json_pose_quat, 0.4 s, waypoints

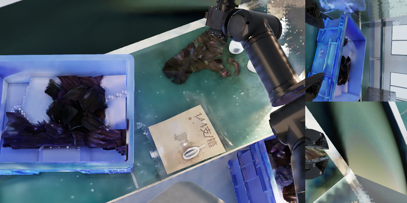R 653 -439 43, 45 -33 -83, -58 -81 0, 18. L 259 232 190, 95 -12 -29, -12 -99 3, 92. Camera 134 2 1101, 30 -12 -95, -38 -93 0
{"right": {"position": [0.653, -0.439, 0.043], "rotation": [0.090, 0.911, -0.294, 0.276], "gripper": 0.018}, "left": {"position": [0.259, 0.232, 0.190], "rotation": [0.047, 0.802, -0.039, 0.594], "gripper": 0.092}}

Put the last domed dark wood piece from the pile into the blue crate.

{"right": {"position": [0.659, -0.444, 0.019], "rotation": [0.091, 0.909, -0.296, 0.278], "gripper": 0.010}}
